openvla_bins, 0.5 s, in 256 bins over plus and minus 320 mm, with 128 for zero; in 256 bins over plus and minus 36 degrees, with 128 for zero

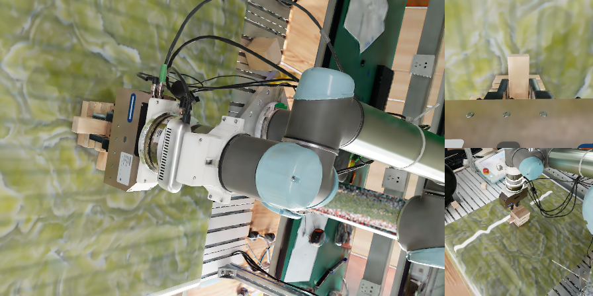R -199 -34 760, -79 -20 59, 18 -98 -9, 24. Camera 665, 79 20 -58

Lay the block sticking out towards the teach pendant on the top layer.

128 128 127 130 116 127 49
